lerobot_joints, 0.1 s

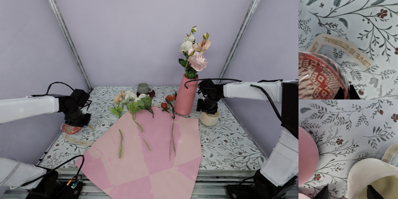R joints 16 105 74 -40 13 33, 398 -316 72, 37 -12 -92, -31 -95 0, 52. L joints -10 84 51 -43 -16 -9, 289 397 76, 29 24 -93, 5 -97 -23, 7. Camera -91 8 579, 77 2 -64, 2 -100 -1
{"right_j1.pos": 16.5, "right_j2.pos": 105.5, "right_j3.pos": 73.7, "right_j4.pos": -39.6, "right_j5.pos": 12.6, "right_j6.pos": 33.1, "right_grip.pos": 56, "left_j1.pos": -10.0, "left_j2.pos": 83.7, "left_j3.pos": 51.1, "left_j4.pos": -43.5, "left_j5.pos": -16.1, "left_j6.pos": -9.0, "left_grip.pos": 8}

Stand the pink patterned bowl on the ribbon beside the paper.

{"right_j1.pos": 16.6, "right_j2.pos": 105.5, "right_j3.pos": 73.6, "right_j4.pos": -40.2, "right_j5.pos": 12.9, "right_j6.pos": 32.7, "right_grip.pos": 57, "left_j1.pos": -11.3, "left_j2.pos": 84.4, "left_j3.pos": 47.5, "left_j4.pos": -40.1, "left_j5.pos": -15.1, "left_j6.pos": -11.0, "left_grip.pos": 0}
